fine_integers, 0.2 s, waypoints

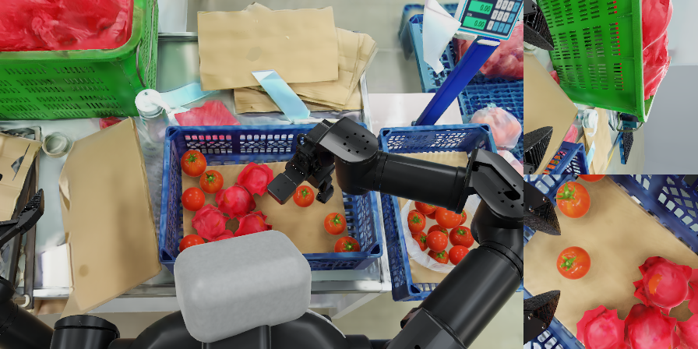R 415 -151 334, 1 1 -100, 71 70 1, 71. L 377 455 509, 90 -34 -26, -35 -94 1, 92. Camera 12 -26 1397, 38 -1 -92, -2 -100 1
41495,-15065,33444,12085,28907,176,7076,37655,45465,50933,22875,-4087,17580,9240

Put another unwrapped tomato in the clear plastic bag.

41463,-14953,32805,12125,28911,136,7106,37655,45465,50933,22875,-4087,17580,9240
